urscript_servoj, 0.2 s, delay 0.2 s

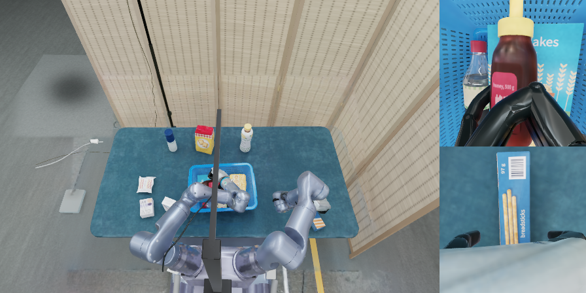R joints 62 -77 -1 -96 48 82 -20, 307 -467 77, 24 9 -97, 33 -94 0, 86, tips -17 77 134, -25 149 142, -29 79 91, -40 82 72, -55 80 61. L joints -110 -116 -36 -53 -43 92 95, 401 39 99, -19 16 -97, 98 13 -17, 51, tips 16 89 122, 34 132 140, 32 78 86, 43 81 68, 57 78 58. Camera -175 -21 1325, 56 3 -83, 3 -100 -1
servoj([1.0841, -1.3410, -0.0253, -1.6774, 0.8439, 1.4372, -0.3411]) # right
rq_move(41) # right
set_thumb([-0.017, 0.077, 0.134]) # right
set_index([-0.025, 0.149, 0.142]) # right
set_middle([-0.029, 0.079, 0.091]) # right
set_ring([-0.040, 0.082, 0.072]) # right
set_little([-0.055, 0.080, 0.061]) # right
servoj([-1.9140, -2.0305, -0.6255, -0.9166, -0.7468, 1.5979, 1.6663]) # left
rq_move(128) # left
set_thumb([0.016, 0.089, 0.122]) # left
set_index([0.034, 0.132, 0.140]) # left
set_middle([0.032, 0.078, 0.086]) # left
set_ring([0.043, 0.081, 0.068]) # left
set_little([0.057, 0.078, 0.058]) # left

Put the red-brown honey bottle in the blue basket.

rq_move(48) # right
set_thumb([-0.017, 0.077, 0.135]) # right
servoj([-1.9404, -2.0728, -0.5753, -0.8299, -0.7802, 1.5416, 1.6620]) # left
rq_move(86) # left
set_thumb([0.017, 0.087, 0.125]) # left
set_index([0.034, 0.135, 0.140]) # left
